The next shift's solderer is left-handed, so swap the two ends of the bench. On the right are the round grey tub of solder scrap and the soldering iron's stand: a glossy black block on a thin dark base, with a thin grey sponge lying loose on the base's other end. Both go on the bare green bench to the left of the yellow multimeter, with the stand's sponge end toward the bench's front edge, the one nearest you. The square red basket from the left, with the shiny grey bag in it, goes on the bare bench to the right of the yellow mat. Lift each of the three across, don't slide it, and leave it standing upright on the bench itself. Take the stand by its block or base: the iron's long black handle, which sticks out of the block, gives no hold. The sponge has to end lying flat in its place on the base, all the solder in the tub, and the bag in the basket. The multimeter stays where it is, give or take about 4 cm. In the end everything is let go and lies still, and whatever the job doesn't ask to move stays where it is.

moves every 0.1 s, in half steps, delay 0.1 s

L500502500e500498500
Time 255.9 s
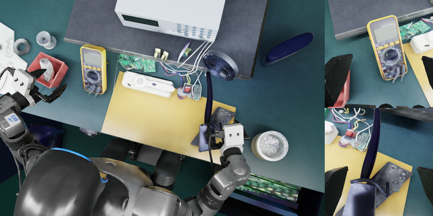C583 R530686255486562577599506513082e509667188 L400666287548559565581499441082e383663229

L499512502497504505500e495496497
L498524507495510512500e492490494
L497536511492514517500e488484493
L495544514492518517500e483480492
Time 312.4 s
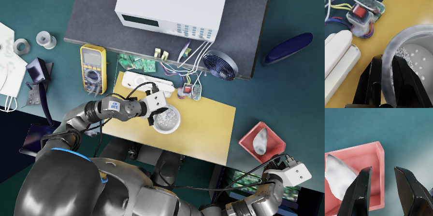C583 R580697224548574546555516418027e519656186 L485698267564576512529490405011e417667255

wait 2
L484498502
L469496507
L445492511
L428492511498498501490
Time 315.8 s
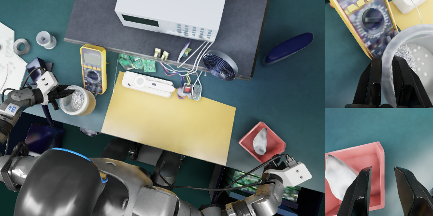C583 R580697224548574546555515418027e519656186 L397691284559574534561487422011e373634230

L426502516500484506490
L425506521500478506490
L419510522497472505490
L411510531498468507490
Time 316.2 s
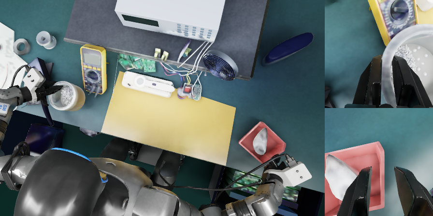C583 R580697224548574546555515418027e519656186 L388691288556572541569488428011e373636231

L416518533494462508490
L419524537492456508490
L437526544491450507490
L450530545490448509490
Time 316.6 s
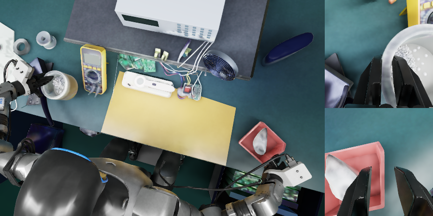C583 R580697224548574546555515418027e519656186 L379692297545572553583488446011e375642235

L465530545490450509490
L470528541490452509490
L470520525492466508490
L472526510492476508490
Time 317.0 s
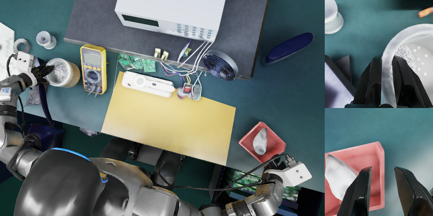C583 R580697224548574546555515418027e519656186 L379697306531573560594486468011e378647240

L472528505494482508490
L475528507496486507490
L472524504496488509490
L473520499496490509490
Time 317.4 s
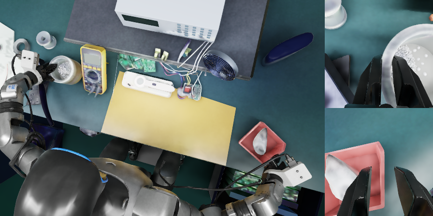C583 R580697224548574546555515418027e519656186 L378701308527575561596486475011e380650242

L475514501498490509490
L476512503500492506490
L476512503500492506490
L476512503498492507490
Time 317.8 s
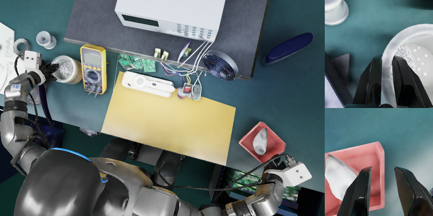C583 R580697224548574546555515418027e519656186 L378705309524575562597486479011e382652244

L477510500498492507490
L477504498498494509490
L476502494498496509490
L480498495498498507490
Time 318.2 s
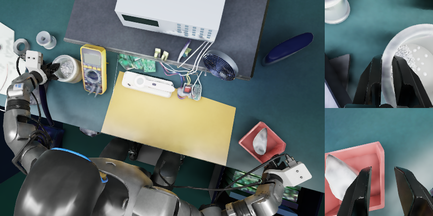C583 R580697224548574546555515418027e519656186 L378706310523575562597486481011e382652244

L479498493498498507490
L479500493498498507490
L482500495
L487500497
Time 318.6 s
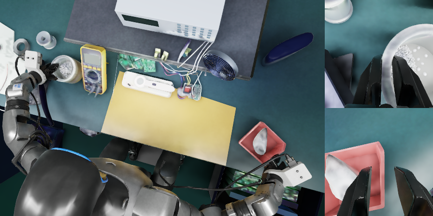C583 R580697224548574546555515418027e519656186 L376705309521576562598489481011e382652244

L493500498
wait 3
L498504501
L500510500
L500514500
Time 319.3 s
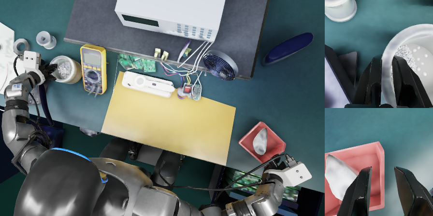C583 R580697224548574546555515418027e519656186 L375706309520576562598490482011e382652245

L504514501
L502512501
L502510501
L504510501
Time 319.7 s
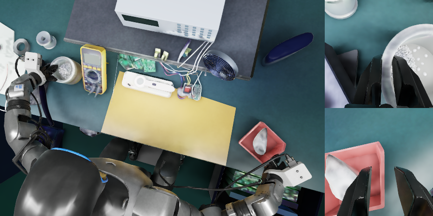C583 R580697224548574546555515418027e519656186 L375708309520576562598490482011e383653245

L504512499
L504512499500500500523
L503512497498500499523
L505510496498500499516
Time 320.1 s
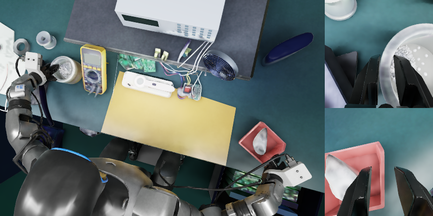C583 R580697224548574546555515418027e519656186 L375708309520575563598489481031e384654245

L503508497
L506506498
L506506498
L503506497
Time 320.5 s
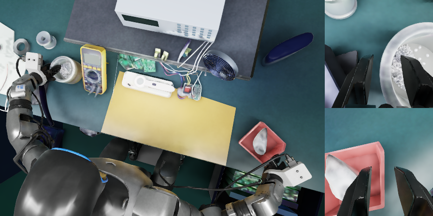C583 R580697224548574546555515418027e519656186 L375709309520576562598489481032e383654245

L498488494
L495470491
L494438485
L494410485
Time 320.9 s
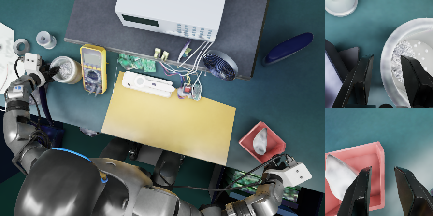C583 R580697224548574546555515418027e519656186 L374705307519577561598490481032e381651243

L501418487
L507432494504500493500
L506460500504500493500
L503478503
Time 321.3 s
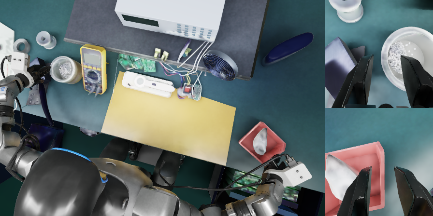C583 R580697224548574546555515418027e519656186 L373694304520577561598490481032e377644238

L502490506
L499492504
L499492502
L499494502
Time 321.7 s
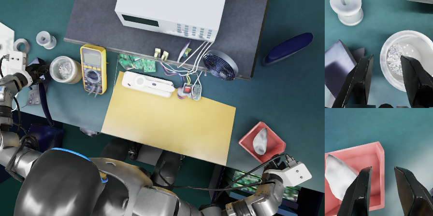C583 R580697224548574546555515418027e519656186 L373693305520576562598489481032e376644238

L498496501
hold
hold
hold
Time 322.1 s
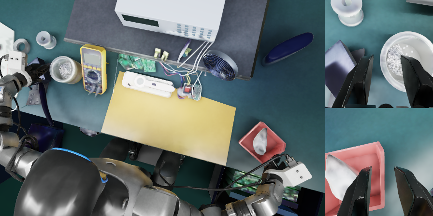C583 R580697224548574546555515418027e519656186 L373692305521576562598489481032e376643238

hold
hold
hold
hold
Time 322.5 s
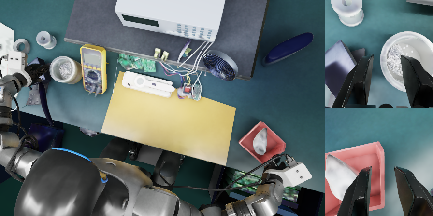C583 R580697224548574546555515418027e519656186 L373693305521576562598489481032e376643238

hold
hold
hold
hold
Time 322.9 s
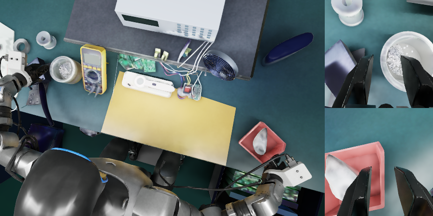C583 R580697224548574546555515418027e519656186 L373693305521576562598489481032e376643238

hold
hold
hold
hold
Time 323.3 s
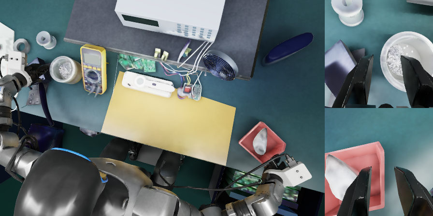C583 R580697224548574546555515418027e519656186 L373693305521576562598489481032e376643238

done
